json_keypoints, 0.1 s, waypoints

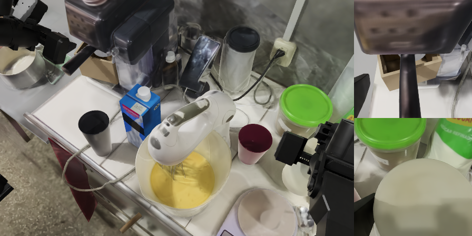R 484 -286 199, 73 11 -68, 15 -99 1, 73. L 346 365 290, 77 2 -64, 2 -100 -1, 86. Camera 47 -211 789, 46 33 -82, 59 -81 0
{"right": {"points": [396.7, -298.8, 280.1, 476.6, -239.7, 198.3, 491.0, -331.7, 198.8]}, "left": {"points": [254.2, 362.6, 367.1, 346.9, 311.6, 289.4, 345.2, 417.6, 290.3]}}

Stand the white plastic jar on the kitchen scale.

{"right": {"points": [334.5, -280.1, 279.8, 416.6, -229.1, 198.2, 427.5, -308.3, 198.9]}, "left": {"points": [254.1, 362.6, 366.8, 346.8, 311.8, 289.1, 345.1, 417.8, 290.0]}}
